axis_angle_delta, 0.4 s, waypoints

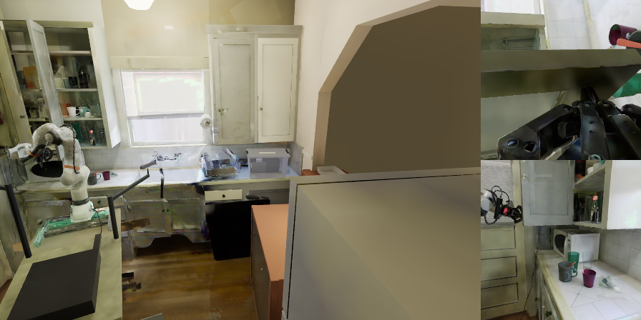R 460 210 388, 61 -74 -28, -19 20 -96, 0. Camera -2258 -447 1061, 88 -37 -31, -39 -92 0

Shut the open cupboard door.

position: 0.3 -8.0 -0.8; rotation: 0.43 0.06 0.90 5.3; gripper: 0.0
